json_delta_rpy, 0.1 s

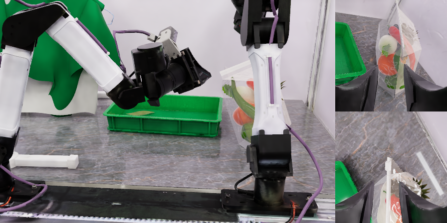R 480 -314 296, 61 -45 -65, -51 -85 11, 34. L 248 -151 228, 87 -49 11, -48 -75 44, 32. Camera -733 -149 489, 93 8 -35, 9 -100 0

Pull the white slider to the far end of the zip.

{"right": {"position": {"x": 0.2, "y": -0.1, "z": -0.6}}, "left": {"position": {"x": 0.0, "y": -0.5, "z": -0.6}, "rotation": {"roll": 0.2, "pitch": -0.1, "yaw": 0.0}, "grip": 0.39}}
